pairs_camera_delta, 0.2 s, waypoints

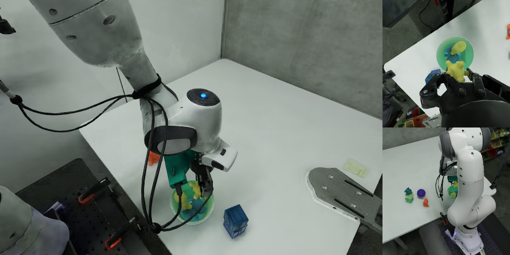R 32 188 638, 2 74 67, -24 -65 72, 57. Camera 726, -2 -73 -68

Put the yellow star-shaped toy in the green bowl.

position x=-5 y=-3 z=+0 rotation rx=+0.5 ry=+0.3 rz=+0.3 grip=-39
